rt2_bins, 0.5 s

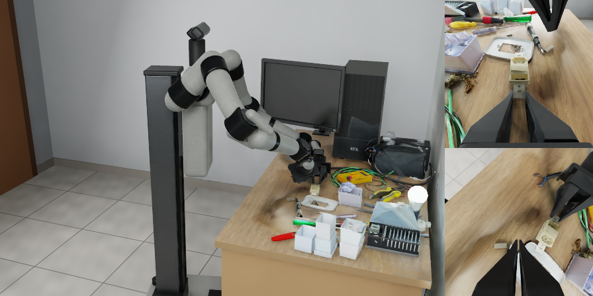R 418 -9 76, -13 59 -80, 91 38 13, 3. L 492 95 20, -12 -86 -50, -99 15 -1, 19. Base. Camera 321 -1732 829, -11 93 -34, 99 11 0

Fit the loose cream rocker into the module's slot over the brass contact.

0 121 126 123 120 134 127 201 128 128 128 128 128 128 214 128 128 128
